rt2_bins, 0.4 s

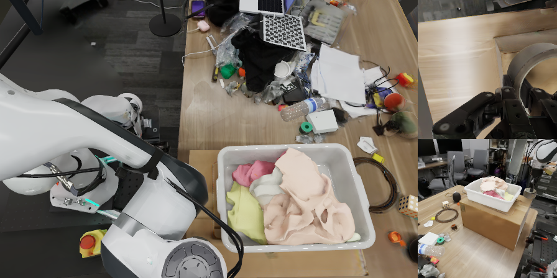R 332 -292 329, -1 1 -100, 14 99 0, 9. Camera 357 -295 1008, 3 46 -89, 100 -4 1

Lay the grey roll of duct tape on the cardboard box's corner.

0 135 131 111 128 128 128 255
